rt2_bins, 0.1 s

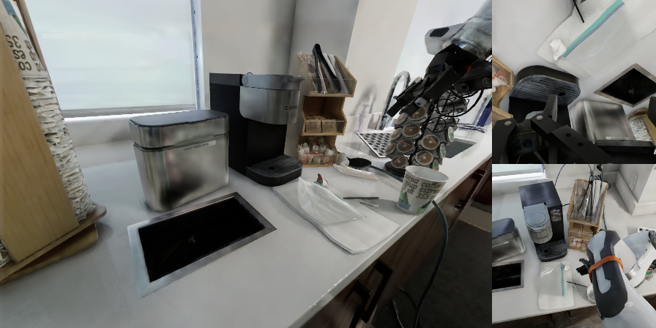R 465 -110 248, 33 48 -81, -62 76 19, 88. Camera 270 487 329, 74 -53 -42, -57 -82 4

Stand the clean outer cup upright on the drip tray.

0 122 124 125 129 126 130 1
